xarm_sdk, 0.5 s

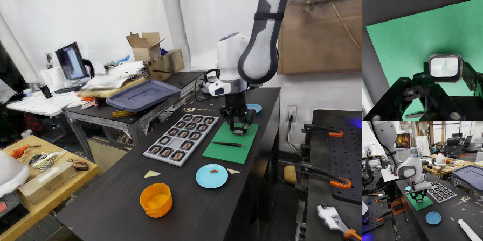R 430 -86 24, -1 0 -100, -98 22 1, 48. Camera 225 530 450, 54 -70 -47, -84 -50 -22
arm.set_servo_cartesian([430.3, -85.6, 24.2, 179.3, -0.1, -102.6])
arm.set_gripper_position(463)

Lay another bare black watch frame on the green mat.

arm.set_servo_cartesian([426.4, -84.9, 24.4, 179.5, -0.1, -102.0])
arm.set_gripper_position(81)
